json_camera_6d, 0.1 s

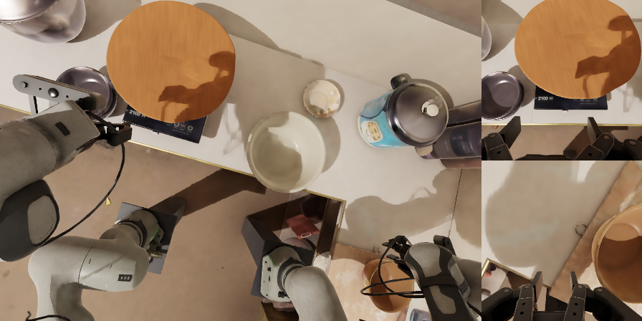R 563 342 825, -10 16 98, 27 96 -12, 42. L -314 -99 521, 2 -39 92, 96 28 10, 88. Camera 932, 12 -6 -99
{"right": {"position": [0.563, 0.342, 0.825], "rotation": [0.958, -0.251, 0.138, 0.268, 0.955, -0.124], "gripper": 0.042}, "left": {"position": [-0.314, -0.099, 0.521], "rotation": [0.296, -0.877, -0.379, 0.955, 0.279, 0.100], "gripper": 0.088}}

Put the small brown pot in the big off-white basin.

{"right": {"position": [0.596, 0.384, 0.841], "rotation": [0.971, -0.199, 0.129, 0.227, 0.940, -0.257], "gripper": 0.042}, "left": {"position": [-0.314, -0.099, 0.521], "rotation": [0.296, -0.877, -0.379, 0.955, 0.279, 0.100], "gripper": 0.088}}
